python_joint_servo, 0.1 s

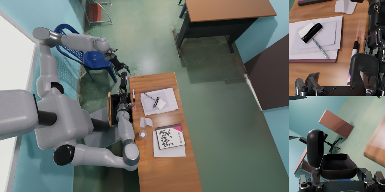R joints -156 -58 81 107 137 24 -18, 428 166 351, 33 92 -18, 45 -33 -83, 63. L joints -65 -21 98 -101 -46 3 54, 488 188 460, 23 -61 -76, -93 8 -35, 76. Camera 424 -282 1364, 13 26 -96, 90 -44 1
right.servo_j([-2.716, -1.017, 1.418, 1.864, 2.390, 0.414, -0.315])
right.gripper.move(0.063)
left.servo_j([-1.137, -0.375, 1.712, -1.768, -0.807, 0.049, 0.950])
left.gripper.move(0.076)

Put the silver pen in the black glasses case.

right.servo_j([-2.649, -1.055, 1.346, 1.853, 2.213, 0.515, -0.246])
right.gripper.move(0.050)
left.servo_j([-1.067, -0.575, 1.642, -1.728, -0.974, 0.349, 0.824])
left.gripper.move(0.036)
